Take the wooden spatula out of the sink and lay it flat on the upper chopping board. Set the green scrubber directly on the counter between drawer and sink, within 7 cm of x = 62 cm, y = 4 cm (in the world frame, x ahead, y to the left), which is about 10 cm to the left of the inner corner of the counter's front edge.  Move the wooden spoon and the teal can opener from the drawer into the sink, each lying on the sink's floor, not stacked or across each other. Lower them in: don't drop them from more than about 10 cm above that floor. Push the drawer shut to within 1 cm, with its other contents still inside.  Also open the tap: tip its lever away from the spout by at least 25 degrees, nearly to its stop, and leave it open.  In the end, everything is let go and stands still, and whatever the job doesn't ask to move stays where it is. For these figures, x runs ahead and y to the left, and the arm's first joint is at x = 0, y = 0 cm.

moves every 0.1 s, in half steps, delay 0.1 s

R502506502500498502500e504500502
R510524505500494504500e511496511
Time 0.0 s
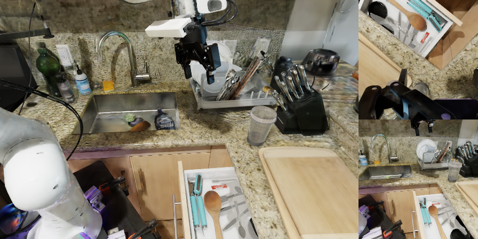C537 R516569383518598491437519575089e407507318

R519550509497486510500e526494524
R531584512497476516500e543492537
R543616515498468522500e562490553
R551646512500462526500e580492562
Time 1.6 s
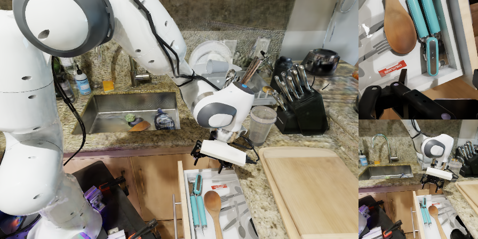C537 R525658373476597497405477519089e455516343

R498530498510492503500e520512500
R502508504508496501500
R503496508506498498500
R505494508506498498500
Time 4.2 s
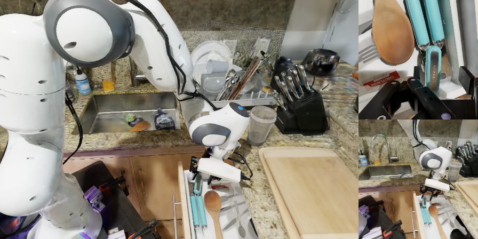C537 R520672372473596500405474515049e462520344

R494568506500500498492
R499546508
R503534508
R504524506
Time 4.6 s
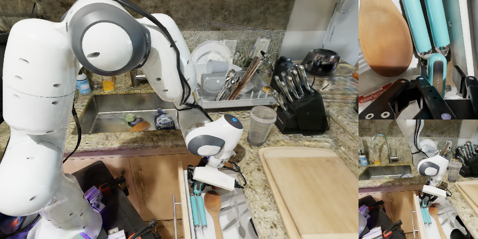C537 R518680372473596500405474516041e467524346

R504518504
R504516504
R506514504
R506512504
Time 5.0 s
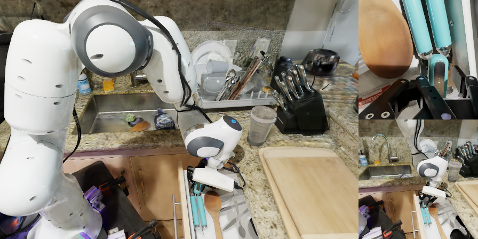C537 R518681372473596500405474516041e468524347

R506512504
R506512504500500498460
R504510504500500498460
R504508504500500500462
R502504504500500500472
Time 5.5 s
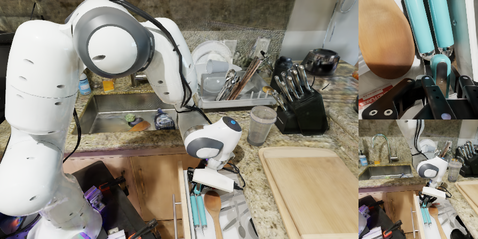C537 R518682372474597500405474516026e468525347

R502504504500500500474
R502504504500500500474
R502504504500500500474
R502504504
R502504504
R502504504
R502504504
R502500500505500484490
R502494496512502471490
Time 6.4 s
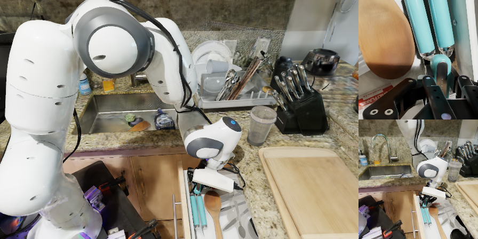C537 R519682372475597500404475516026e468525347

R499488492517502457490
R491480487520502451490
R487472485517502459490
R483464483512500469490
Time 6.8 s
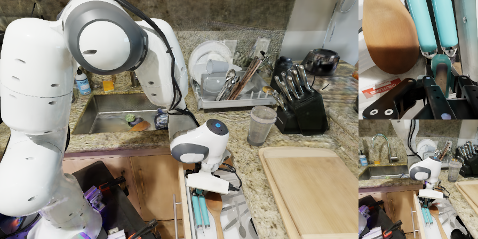C537 R521682373494599509402493516026e465522345

R485436481507500483490
R488408479505500490490
R493364481502500494490
R491330483
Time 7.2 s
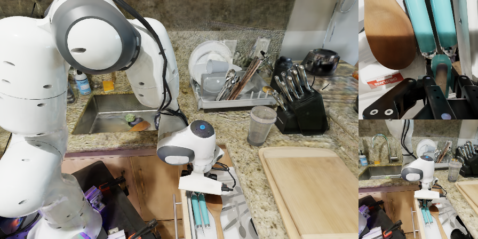C537 R521676372504599513401502516026e459518341

R485354483
R479346482
R471342482
R471338482
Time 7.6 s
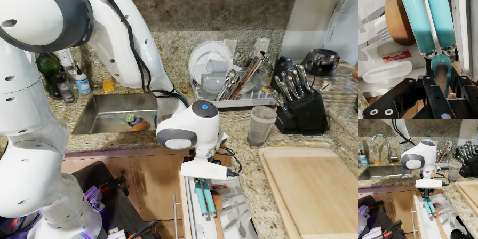C537 R521657374505599516401502515026e443510337

R473332482494502500490
R476372476492502499490
R478416472492504499490
R482456469492504501490
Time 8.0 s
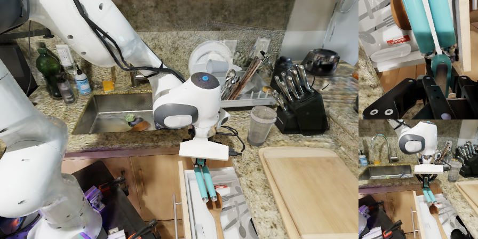C537 R520638376506598517401503514026e428506334

R482480467492504501490
R484490467492504503490
R486488467492504501490
R490486471492504501490
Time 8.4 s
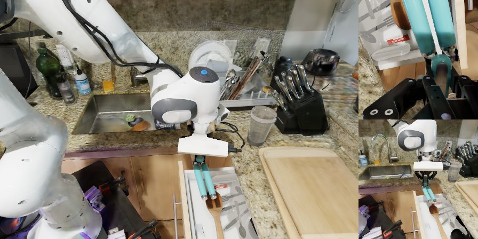C537 R519638375504599516401502515026e424506333

R492484479
R495488488
R496492496
hold
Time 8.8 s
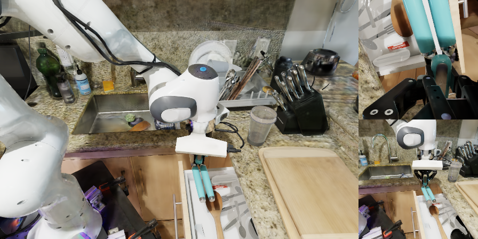C537 R518636372505599513401503516026e422506333

R500504502
R502504504
R504504504
R504504504
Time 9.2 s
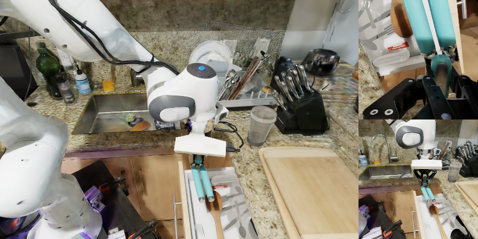C537 R518635372505599513401503516026e421506332

R504504502
R504504502
R506504502
R506504502
R506502502
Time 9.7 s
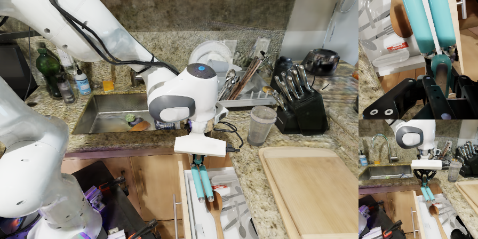C537 R517636372505599513401502516026e421506333

R506500502
R508498505
R506498504
R506498502
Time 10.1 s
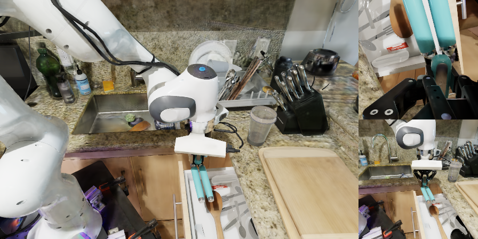C537 R518636372504599513401502516026e421506333

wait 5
R500500502e498500500
R500500506e500500500
R497500514500504500490e500500500
R494500524500508500490e502500500
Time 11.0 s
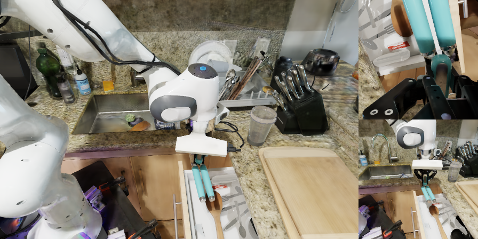C537 R518636372505599513401502516026e422506333

R491500535500510502490e506500500
R488500547500512504490e508500501
R486498557500516504490e510500503
R483498563500518504490e512500503
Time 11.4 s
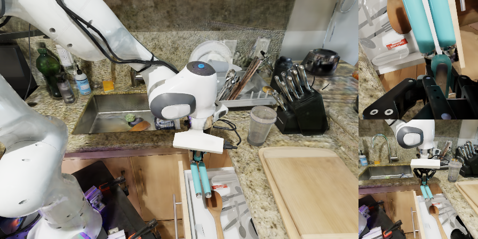C537 R517636377505599513403502523026e422506333

R481500569500520506490e514500503
R476500574500524506490e516502505
R474500576498526506490e518502505
R470500580498528506490e517502507
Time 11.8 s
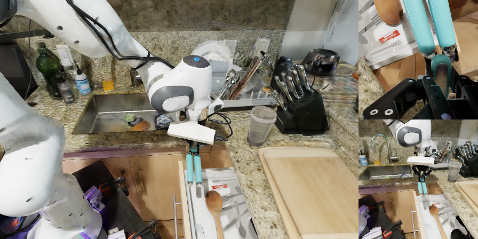C537 R514635388504599512406500534026e424506334

R466500584498528506490e517502509
R461500587498530506490e519502511
R457500589498532506490e519504513
R453502591498534506490e519504517
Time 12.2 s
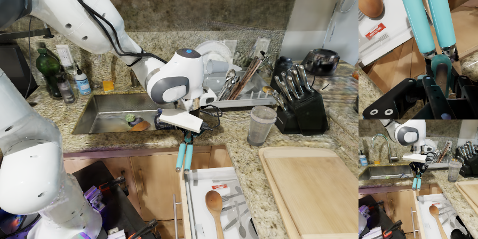C537 R509635401504599511412498547026e426506336

R449502590496536506490e519504519
R445502590496536506490e516504521
R439502590496536506490e516504523
R435502589496536506490e514506525
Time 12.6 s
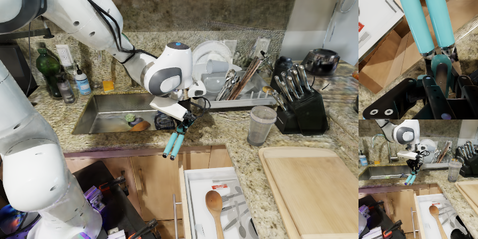C537 R502635413504599510420497561026e427507338

R431504587496536506490e512506527
R428504583494538504490e510506527
R424504580494538504490e508506529
R420504578494536504490e506506529
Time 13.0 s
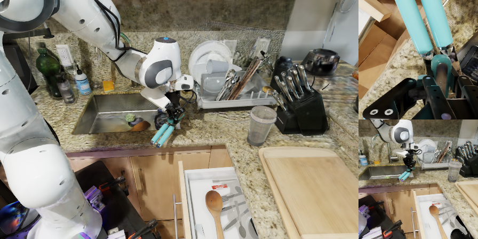C537 R491635429505599509435497576026e428508342

R416502574494536504490e502506528
R417502568494534502490e500506528
R417502562494534502490e498506528
R415504558494534502490e496506528
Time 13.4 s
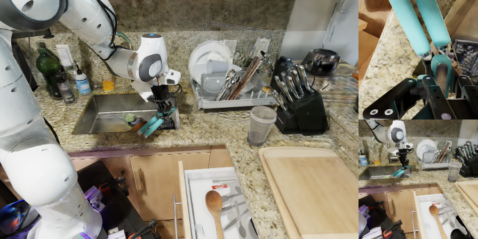C537 R479635441507599508449497586026e429508346

R418504552496532502490e494506528
R420504548496530500490e492506527
R425504542496528500490e490506525
R431502537494526500490e488506525
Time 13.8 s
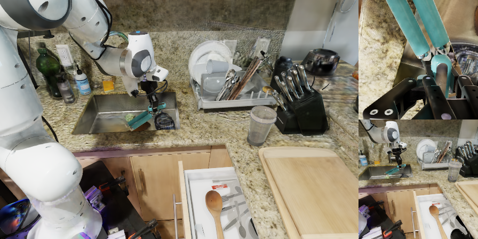C537 R469636449508599508462496592026e428509349

R435502531494524500490e488506523
R442502526494522500490e488506521
R448502520494520498490e489504517
R455502515494518498490e491504515
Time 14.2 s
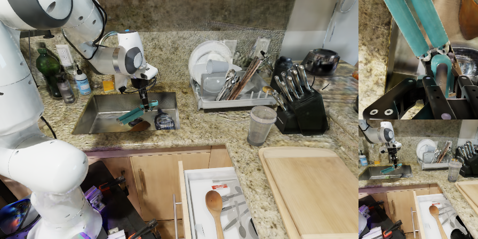C537 R458636456509599508474495596026e426510353

R463502509494514498490e491504511
R472502504494512500490e493502508
R482502499494508500490e496502506
R490500493494504500490e496500502
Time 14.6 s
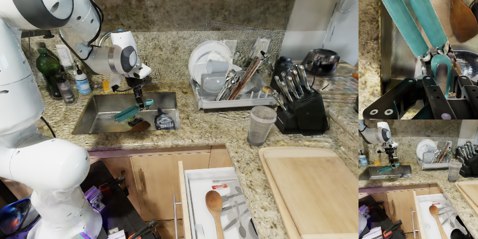C537 R453636459510599508480494598026e426510354

R495500490494502500490
R495500490494502500490
R495500490494502500490
R493500489494500500490
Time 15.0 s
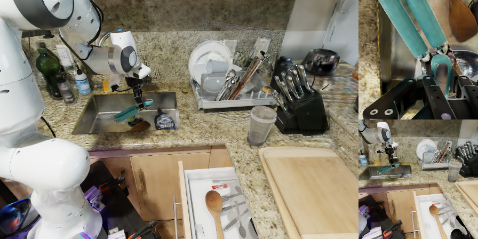C537 R453637459510599508481494598026e425510355

R495498492494500500490
R496498494
R498498496
hold
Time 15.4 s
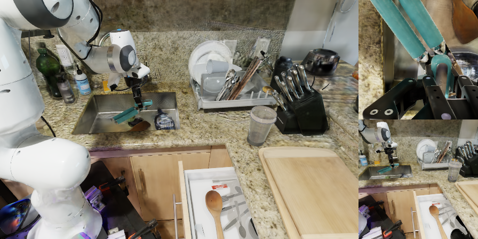C537 R453636458510599505481497598026e425510355

hold
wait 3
R497510518500512500490
R491522535500522500490
R488538549500532500490
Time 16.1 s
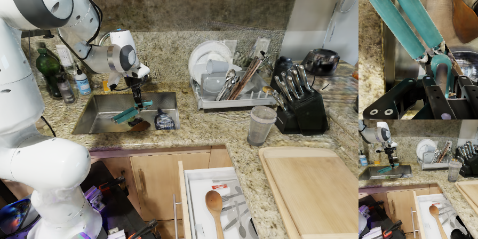C537 R452637459511599505486497599026e425511357

R486554557498538500490
R490576547498528500490
R495594534498516502490
R500600524500508502490
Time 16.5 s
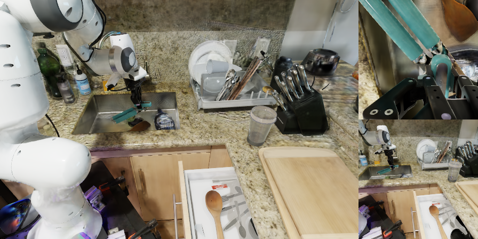C537 R450645464511599502501498600026e426515365

R505604516
R505604510
R504602506
R502602504
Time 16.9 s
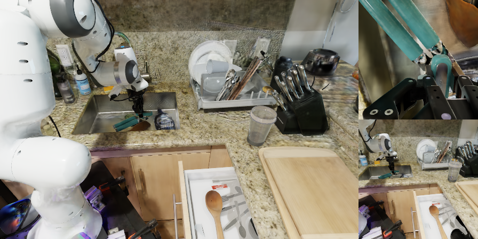C537 R451659464511599500503499600026e428521374

R500604502
R498600500
R498574502
R500564504
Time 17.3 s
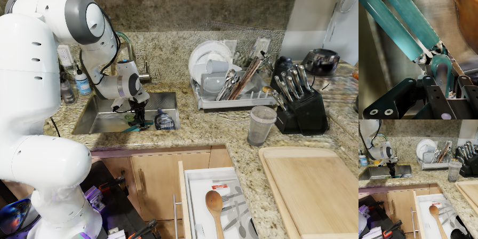C537 R451674462511599500503500600026e429526381

R500554506506500502490
R502548506
R502546506
R502534506
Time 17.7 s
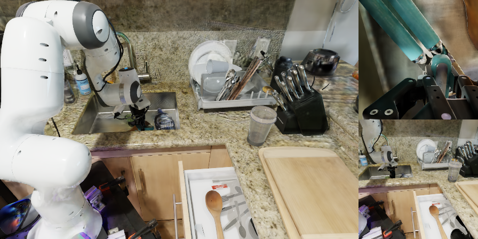C537 R451680462510599500502500600026e430530385

R501530508
R499526508
R499522508
R500524506506500506490
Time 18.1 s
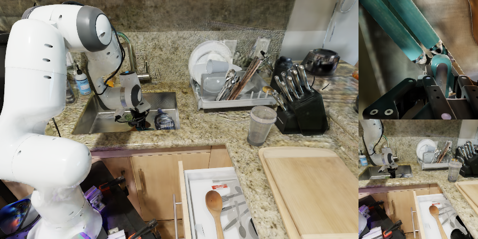C537 R451684462510599500502500600026e430532387

R500524506507500511490
R500522506509500513490
R500520506511498517490
R500518506512498521490
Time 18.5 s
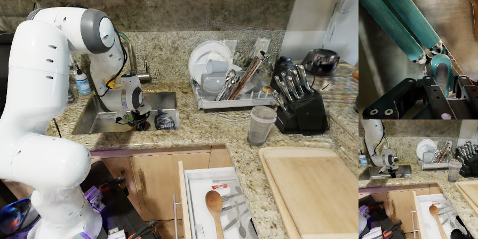C537 R451686462508600501503499600026e433534388

R498512504511498519518
R498508504509498515518
R494504504507498511518
R490504505507498509517
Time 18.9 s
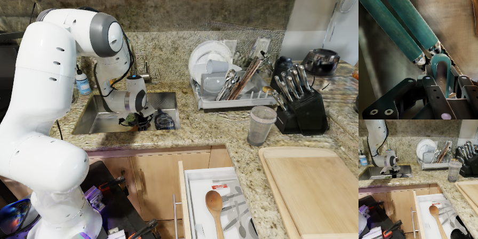C537 R452687462503600503503497600031e437535387

R488504505508498507509
R490504503508498507500
R494506498506498504500
R498508494
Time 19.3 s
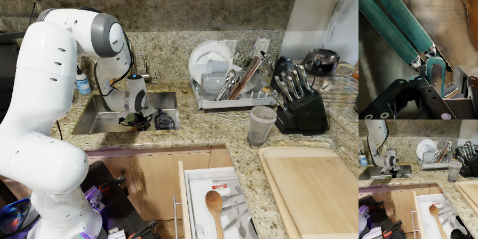C537 R451687463501600505503495600044e438535387

R501506492
R498502494
hold
hold
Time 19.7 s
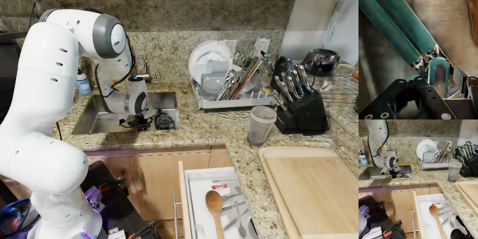C537 R451688462500600506502494600044e439535387

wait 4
R500468498498488500500
R500440496496474498500
R494414496494462498500
R489400491492452497500
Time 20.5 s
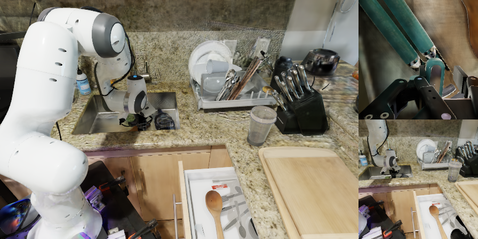C537 R450684464499600507493493600044e438532385

R473408492492448495500
R458424495492444495500
R442456502490446493500
R429480509490448493500
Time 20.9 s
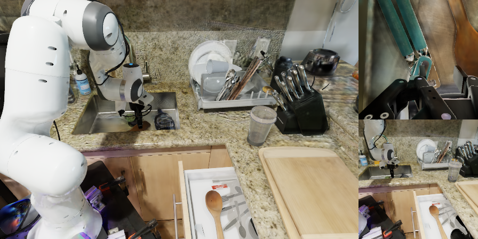C537 R445673465498600506471494595044e437527380

R427500515490450493505
R424508524490452493505
R434526529492456495500
R447540532492462495500
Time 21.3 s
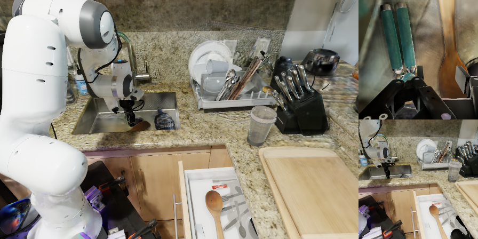C537 R430671467498600503446496584050e434527380

R462550529492468495500
R474550528492474493500
R484542525494480494500
R494538522496488494500
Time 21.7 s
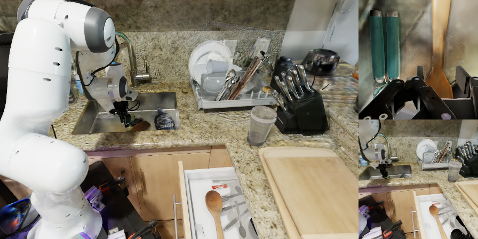C537 R423677469497600501435497576050e433530384

R503534518496492494500
R509532515496496494500
R511530515498496494500
R513530515498496494500
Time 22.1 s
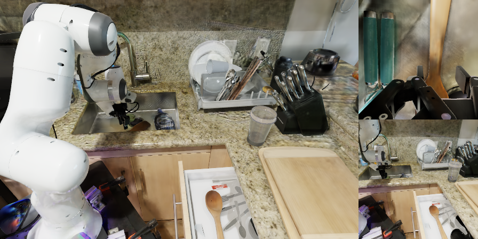C537 R421680470497600500434498575050e433533387

R511530517498496494500
R511530517500498494500
R511524519500498494500
R511520517500498494500
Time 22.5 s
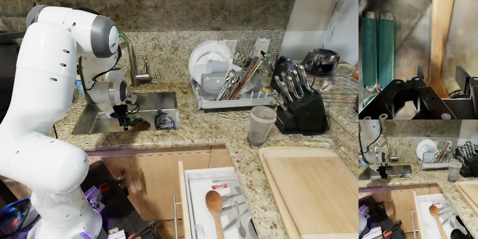C537 R421683469497600499434498575050e433535388

R513514517501498492500
R513512517501496492500
R511510517501496492500
R507510515
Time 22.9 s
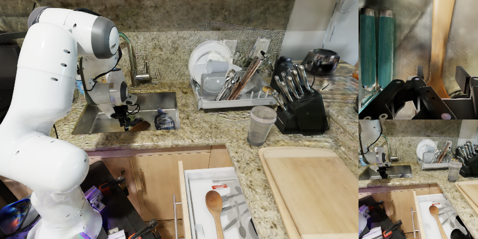C537 R422683470498600499433499574050e433535389

R505508508
R504506504
hold
hold
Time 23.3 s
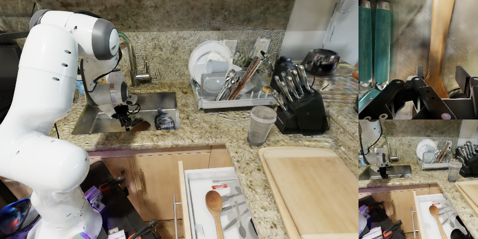C537 R423685472500600500432500573050e432537390

R500496496
R500496496
R500496496
R500496496
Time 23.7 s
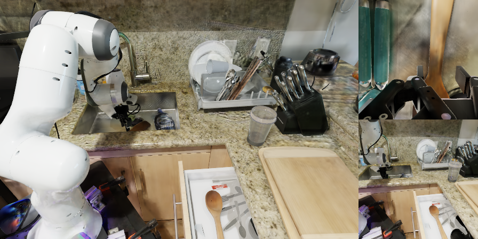C537 R423685472500600500433500574050e433537391

R500496496
R498496496
R498496496
R498496498
R496520502500504500500
R494544506500506500500
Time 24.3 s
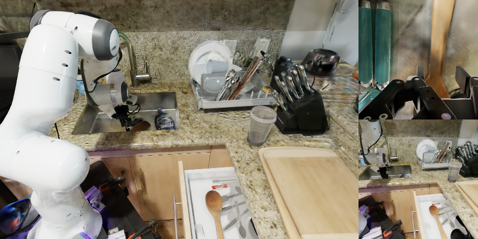C537 R423685472500600499433501574050e432538391

R494552506
R495556508
R497550512
R499542516
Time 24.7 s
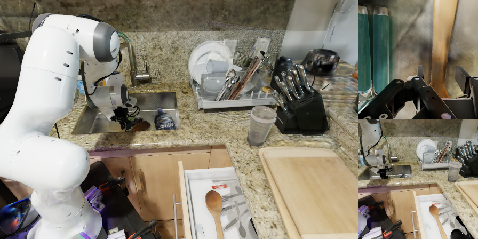C537 R422690470501600497434503575050e432540393

R501532516506500502500
R501526516506500502500
R501520514506500502500
R499516514506500502500
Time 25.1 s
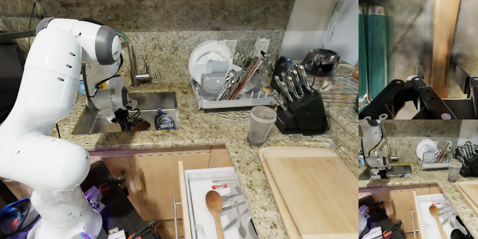C537 R422693471501600497435503576050e432542394

R499514514506500502500
R499514512506500502500
R499514512506500502460
R499514510506500502460
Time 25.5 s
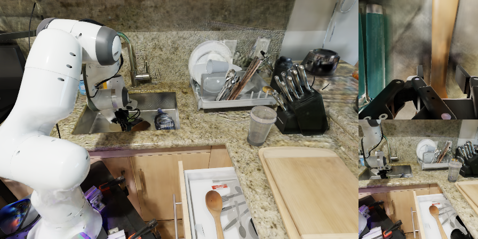C537 R422693472500600498435502576046e432543395

R502510506504500500460
R502506504502500500463
R500500502500500500472
R500498502500500500475
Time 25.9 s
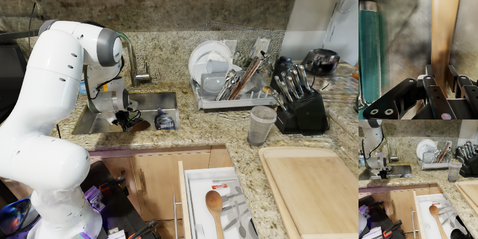C537 R422695472500600500435500576025e432543395

R500498500500500500475
R500498500500500500475
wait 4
R502470504
R503442510
R505396516
R505360516
R507334513
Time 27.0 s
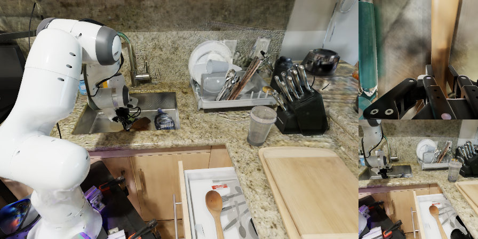C537 R423686477501600502435499576025e432540392

R507322509494498502490
R514324499494498504490
R519328491494498504490
R525342482494498506490
